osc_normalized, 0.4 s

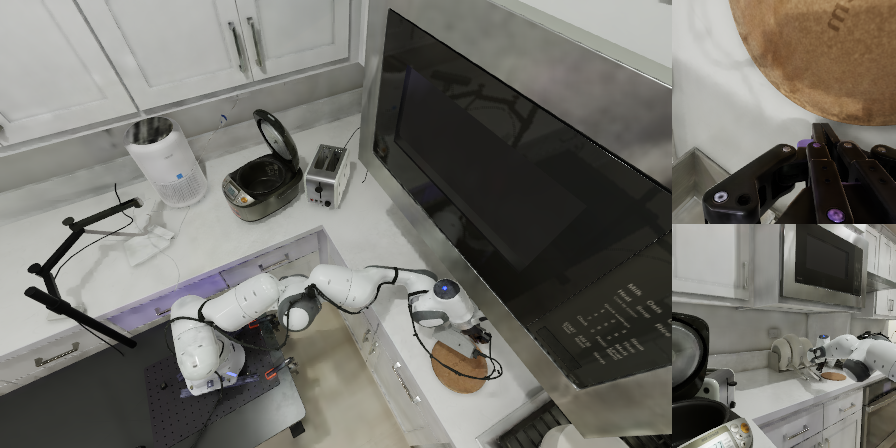R 820 -401 21, 36 -41 -84, -23 84 -50, 0. Camera 245 -450 1136, 27 52 -81, 88 -47 -1

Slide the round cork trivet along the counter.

[-0.116, -0.037, 0.003, 0.009, 0.008, 0.001, 1.00]
